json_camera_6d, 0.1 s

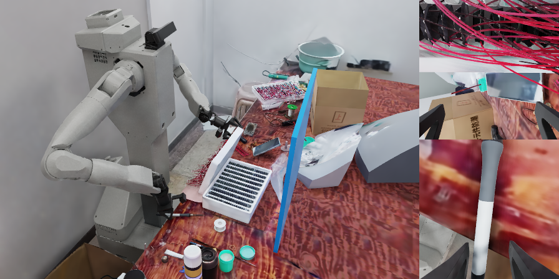R -193 363 1773, 21 80 56, 9 56 -82, 40. L 159 -39 2085, 88 48 -7, -33 70 63, 89. Camera 1317, 0 -83 -56
{"right": {"position": [-0.193, 0.363, 1.773], "rotation": [0.973, -0.224, -0.051, 0.085, 0.559, -0.825], "gripper": 0.040}, "left": {"position": [0.159, -0.039, 2.085], "rotation": [-0.352, 0.527, -0.773, -0.331, 0.703, 0.630], "gripper": 0.089}}

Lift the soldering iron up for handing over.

{"right": {"position": [-0.193, 0.363, 1.773], "rotation": [0.973, -0.224, -0.051, 0.085, 0.559, -0.825], "gripper": 0.000}, "left": {"position": [0.159, -0.039, 2.085], "rotation": [-0.352, 0.527, -0.773, -0.331, 0.703, 0.630], "gripper": 0.089}}
